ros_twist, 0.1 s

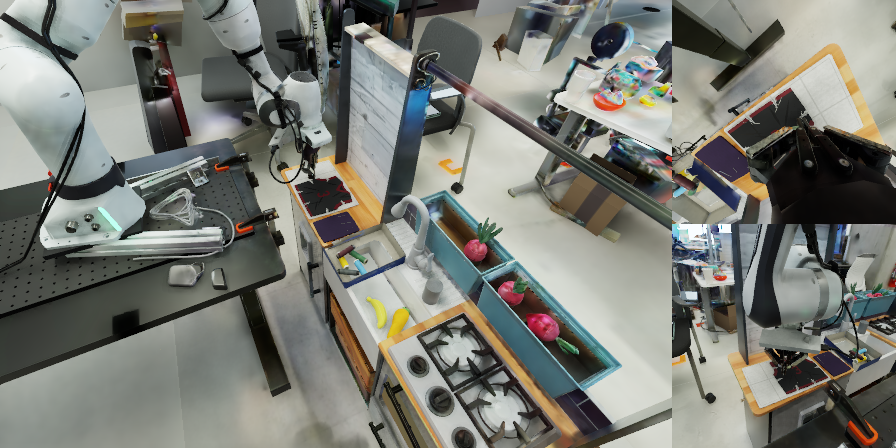R 542 133 47, 2 1 -100, 54 84 2, 1. Camera 272 -754 811, 25 63 -74, 93 -38 0

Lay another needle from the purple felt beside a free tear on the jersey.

twist: {linear: {x: -0.002, y: 0.000, z: -0.043}, angular: {x: 0.00, y: 0.00, z: 0.00}}
gripper: {position: 0.000}
